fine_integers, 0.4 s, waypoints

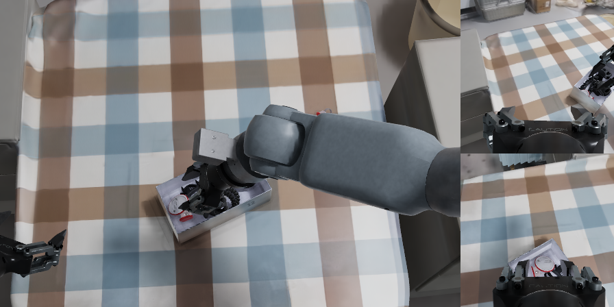R 479 47 94, 8 49 -87, 99 -14 1, 51. L 397 258 230, 62 -25 -75, -37 -93 0, 90. Camera 110 -14 1171, 38 -2 -93, -5 -100 0
47911,4705,9404,-20790,-18042,-5674,5143,39715,25754,23026,27657,-5267,10527,8975

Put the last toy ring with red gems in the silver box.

47905,4831,9491,-20739,-17955,-5695,5252,39728,25790,23036,27671,-5254,10550,9006
